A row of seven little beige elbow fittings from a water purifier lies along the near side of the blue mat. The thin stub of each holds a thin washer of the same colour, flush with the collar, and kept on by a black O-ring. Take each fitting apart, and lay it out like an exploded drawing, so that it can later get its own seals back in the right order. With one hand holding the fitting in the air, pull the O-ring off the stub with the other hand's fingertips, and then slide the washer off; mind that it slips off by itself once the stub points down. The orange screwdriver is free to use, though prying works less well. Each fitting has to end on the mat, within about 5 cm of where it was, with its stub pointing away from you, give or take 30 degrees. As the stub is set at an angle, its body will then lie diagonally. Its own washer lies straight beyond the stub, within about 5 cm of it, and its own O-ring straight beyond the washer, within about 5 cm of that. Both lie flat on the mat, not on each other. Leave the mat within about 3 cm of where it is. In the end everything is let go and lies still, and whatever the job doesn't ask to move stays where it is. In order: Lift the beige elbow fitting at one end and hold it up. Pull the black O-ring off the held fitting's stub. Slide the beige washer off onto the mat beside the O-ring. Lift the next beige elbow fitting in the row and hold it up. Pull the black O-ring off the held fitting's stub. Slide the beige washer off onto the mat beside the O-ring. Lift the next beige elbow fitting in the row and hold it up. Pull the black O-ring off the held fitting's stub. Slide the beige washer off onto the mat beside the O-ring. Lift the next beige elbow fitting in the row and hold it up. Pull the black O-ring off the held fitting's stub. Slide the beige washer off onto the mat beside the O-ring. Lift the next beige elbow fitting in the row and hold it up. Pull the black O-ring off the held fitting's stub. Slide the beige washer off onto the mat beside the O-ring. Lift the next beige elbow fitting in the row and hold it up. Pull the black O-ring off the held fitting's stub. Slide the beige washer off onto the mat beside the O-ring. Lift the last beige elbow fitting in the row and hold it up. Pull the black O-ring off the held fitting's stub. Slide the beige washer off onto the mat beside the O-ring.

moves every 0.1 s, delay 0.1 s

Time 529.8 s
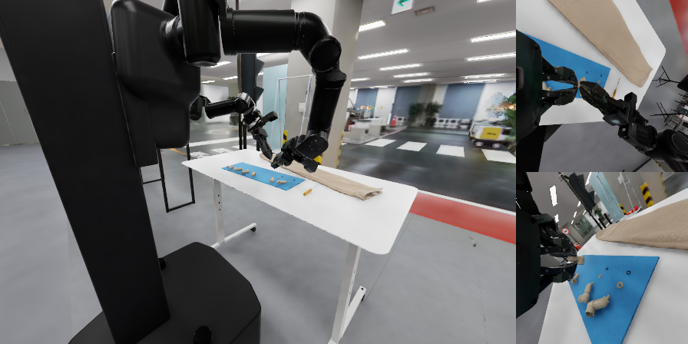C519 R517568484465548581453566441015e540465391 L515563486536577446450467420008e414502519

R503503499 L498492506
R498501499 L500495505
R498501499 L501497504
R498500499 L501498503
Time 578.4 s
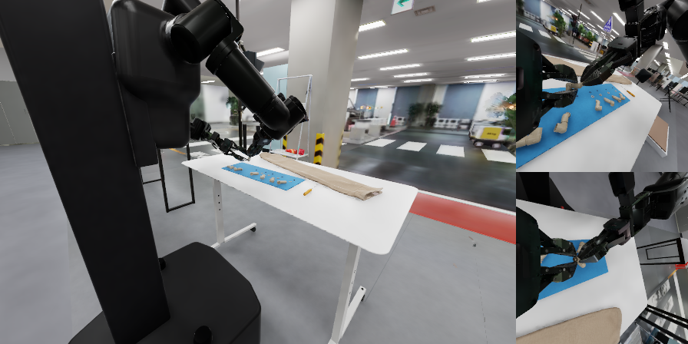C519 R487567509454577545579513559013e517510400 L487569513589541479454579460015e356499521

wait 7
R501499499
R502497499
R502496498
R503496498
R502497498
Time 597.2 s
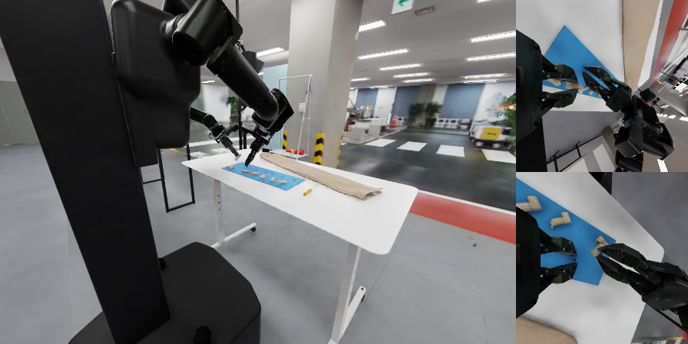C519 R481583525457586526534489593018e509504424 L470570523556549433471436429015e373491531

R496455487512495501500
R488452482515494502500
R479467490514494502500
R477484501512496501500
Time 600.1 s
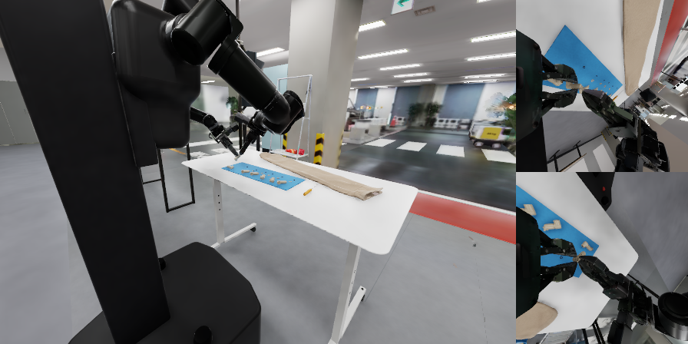C519 R473565521451576542524466591012e517507409 L470570523556549433471435429015e372492531

hold
R502498499
R503496498
R504495497
R504494497
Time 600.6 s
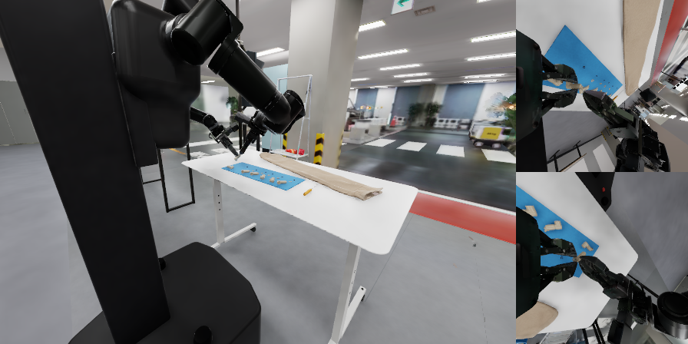C519 R473565521451576542524466591012e517507408 L470570523556549433471435429015e372492531

R509504495493503499500
R514514492487506499500
R510531498484507499500
R505547502483507498500
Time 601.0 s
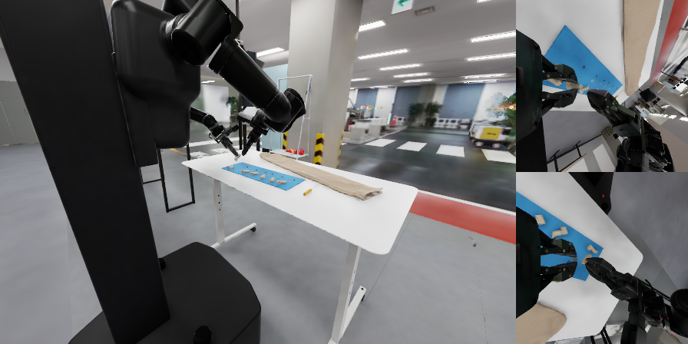C519 R478568518454582535530477593012e517506411 L470570523556549433471435429015e372492531

R498544504488504499500
R496534505494502499500
R499522503
R498514500
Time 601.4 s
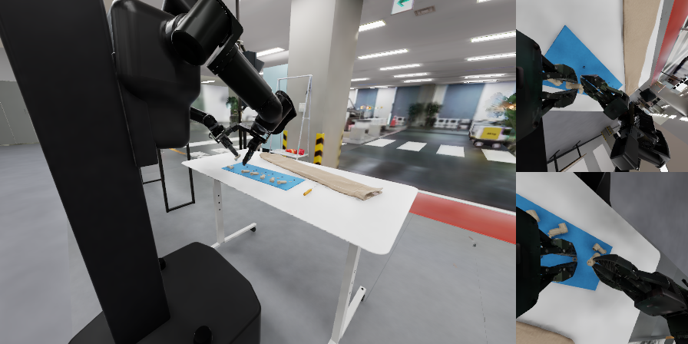C519 R478583520457586526535489593012e511506419 L470570523556549433471435429015e372492531

R500507499
R499504500
R499502500
hold
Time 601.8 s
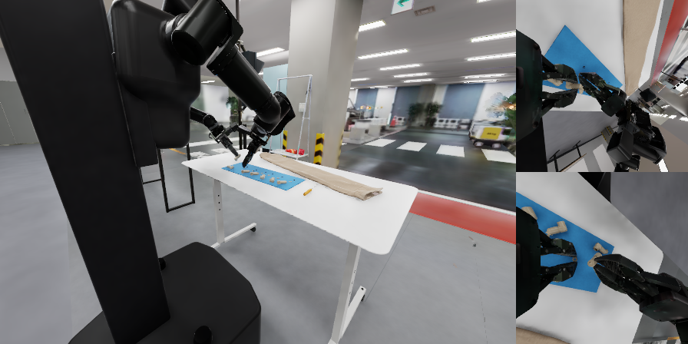C519 R478585520457587526535490593012e509507420 L470570523556549433471435429015e372492531

hold
hold
R500501500500500500508
R500501500500500500508
R500496500500500500506 L498500499500495510490
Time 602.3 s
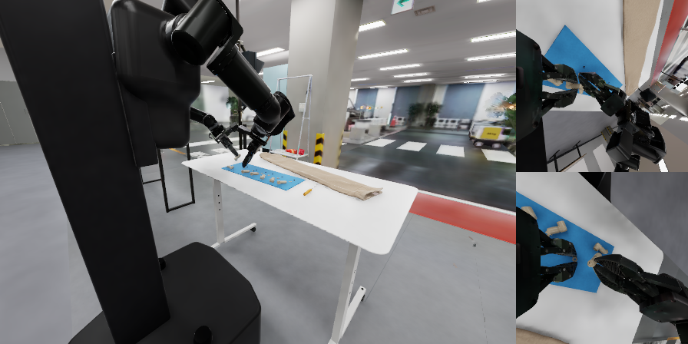C519 R478586520457587526535490593014e510507420 L470570523556549433471435429015e372491531

R499491500 L496499499500490519490
R507478492499510504500 L497494496500486526490
R516467485498519508500 L497494495501482530490
R526464469497525511500 L500492490502480530490
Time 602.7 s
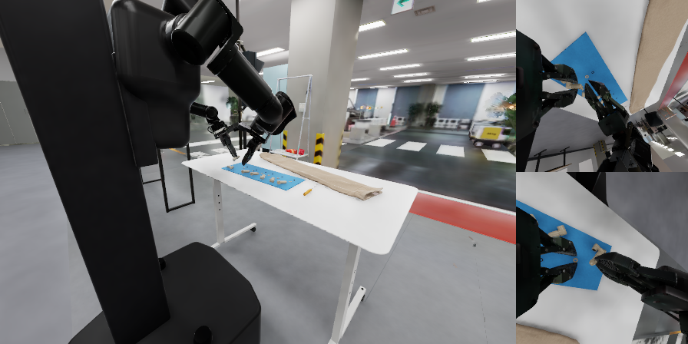C519 R479580518457586528543492590017e512507415 L467571523549566443507432427015e373488533

R531465459497527513500 L503493486502478529490
R537472452497524513500 L504496485503477526490
R522486470499512507500 L499498486502481523490
R523489469498512507500 L497500483503476527490
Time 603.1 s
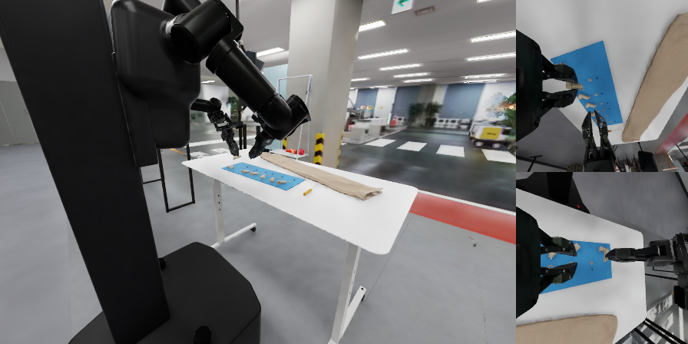C519 R491568503455580539570505571017e518510395 L469570521540582458544443431015e376488533

R520488469498512508500 L498503480505471530490
R527492469498512506500 L497506477506467531490
R511496484499505503500 L494511474508465530490
R504499494 L496514472509465526490e517524490
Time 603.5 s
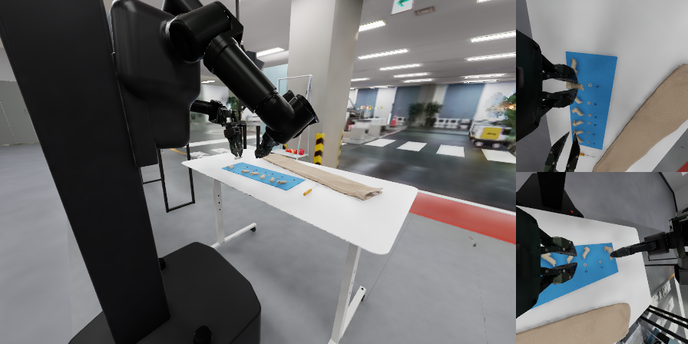C519 R499565492454577544579513560017e519510384 L471571519523595479583470453015e377490533

L499515473510469521490e526526489
L500516477511471517490e534525488
L502522480507484509490
L503527485502496503490
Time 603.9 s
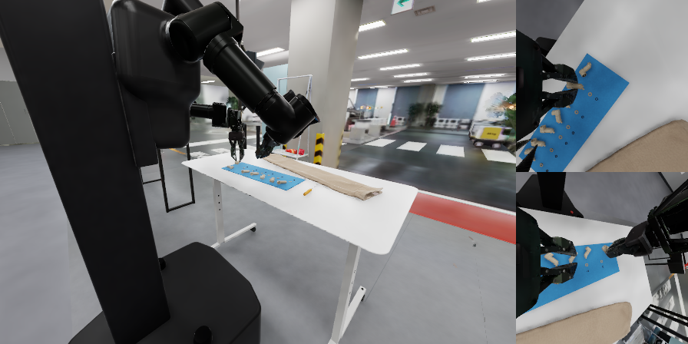C519 R499565491454577544579513560017e519510382 L471576513502600499599498490015e385497529

L499524495
L499517497e506496502
L499509497e505493504
L499502500
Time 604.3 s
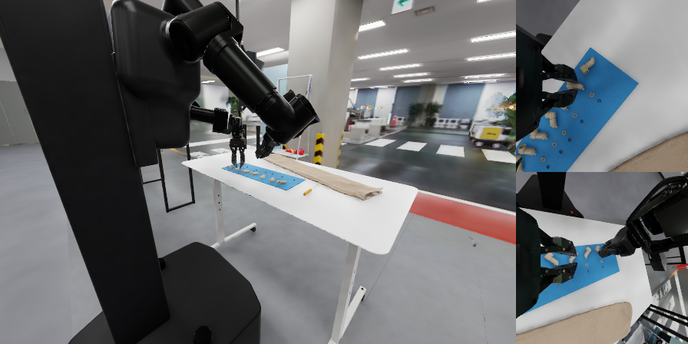C519 R499565491454577544579513559017e519510382 L471584511500600500600500493015e389500528

hold
hold
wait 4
L500500500500500500516
L500500500500500500516
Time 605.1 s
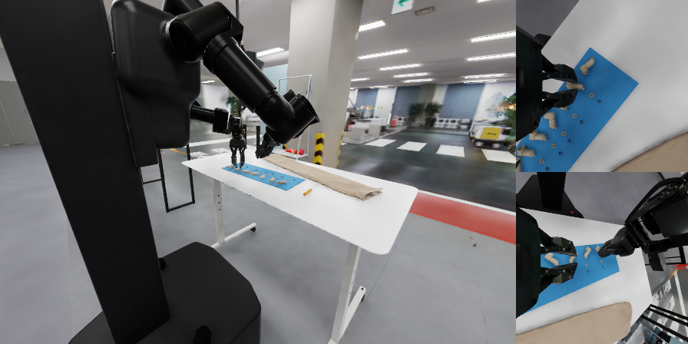C519 R499564491454577544579514559017e519510382 L471584511500600500600500492016e390499528

L500500500500500500513
L500499500500500500506e504490506
R494496507 L500489500e503485509
R487493513 L500479502
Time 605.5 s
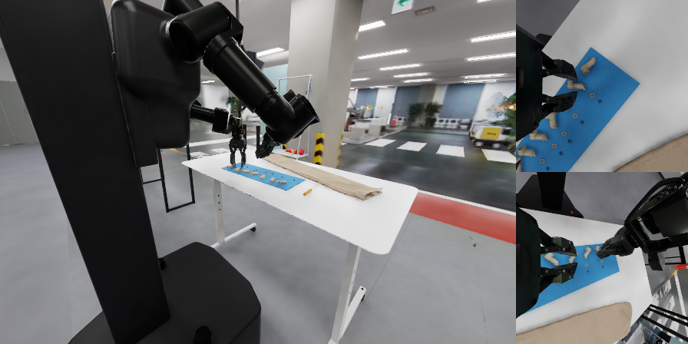C519 R499564491454577544579514559017e519511383 L471584510500600499600500492029e390497529

R477494523 L495477505500490500500
R473499528 L490479508500481500500
R476504524 L476488517500470500500e480491505
R482507518 L464496524499462499500e472491504
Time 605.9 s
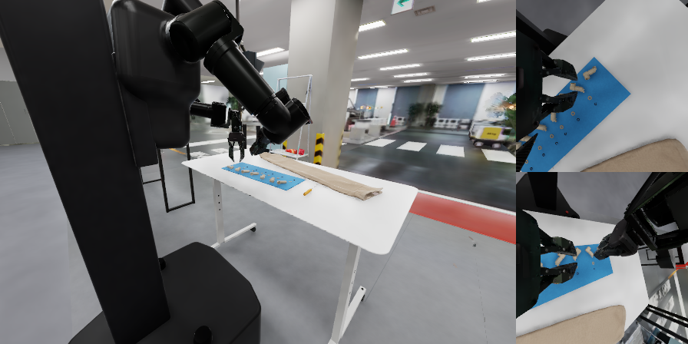C519 R491562500454577544579514559017e517512391 L468575514500600500599500513029e387494531

R492507509 L467505521500465500500
R497503503 L479511511500470501500
R502502500 L492508501499484500500
R501501500 L499503497499496500500
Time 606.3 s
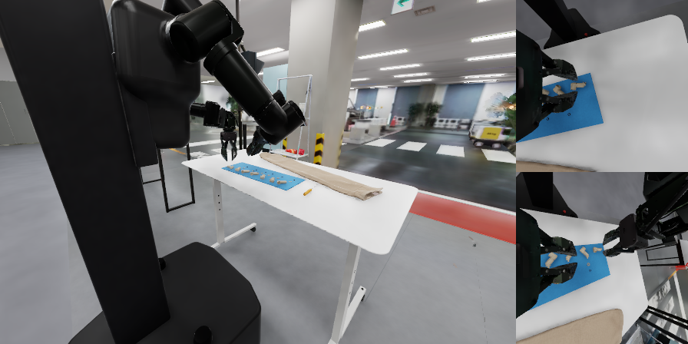C519 R487564503453577544579514560017e515513395 L457577521500600500583500555029e380494531

hold
hold
hold
hold
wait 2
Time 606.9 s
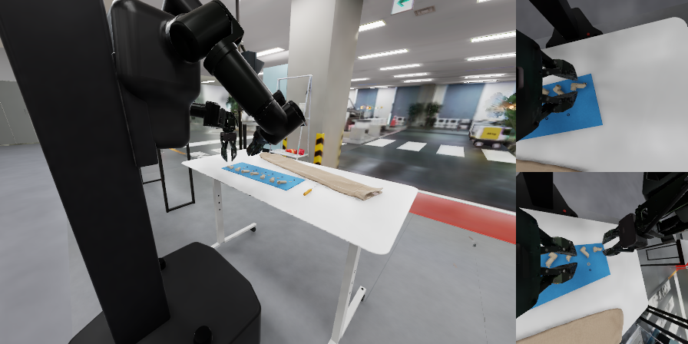C519 R487564503454577544579514559017e515513395 L457577521500600500582500557029e381495530

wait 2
L500508500
L499515501500499500500
L497518499
L498516499
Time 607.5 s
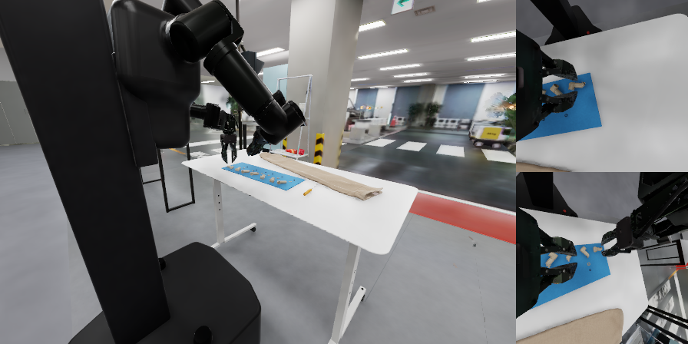C519 R487564503454577544579514559017e515513395 L457581521500600500582500558029e381496530

L500511499
L500507499
L500503499500500500471e502497502
L500502499500500500471e501496503
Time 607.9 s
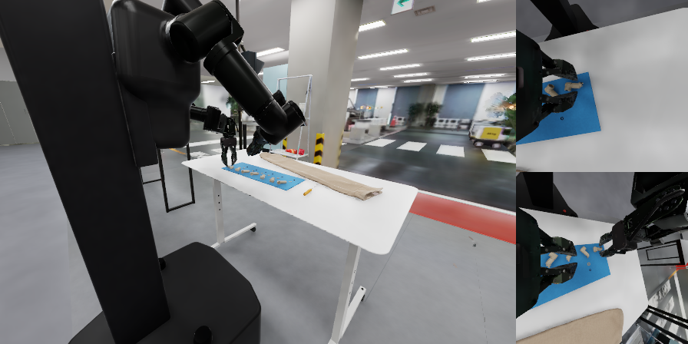C519 R487564503454577544579514559017e515513395 L457585521500600500582500558026e381497529

L500500500500500500479
L500500500500500500486
L500500500500500500486
L500500500500500500486
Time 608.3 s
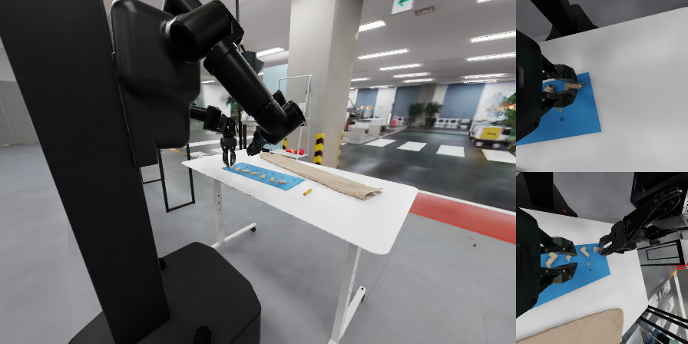C519 R487564503454577544579514559017e515513395 L457585521500600500582500558015e381496530

L500491500
L500481501
L500480502500510496490
L500484503499519493490
L498486505500528491490
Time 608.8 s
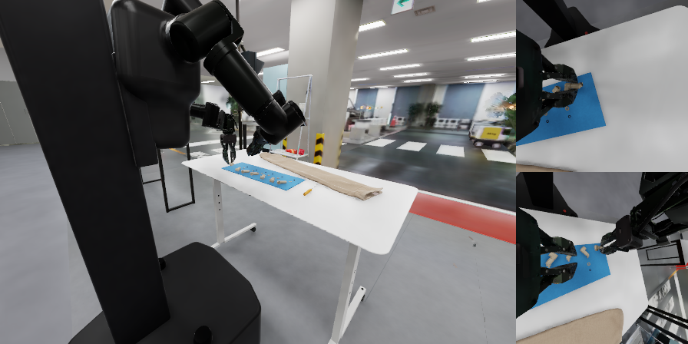C519 R487564503454577544579514559017e515513395 L457579520503600499587498549015e378493531

L501485506501534488490
L499486508503537487490
L498489511505537486490
L498492512507536486490
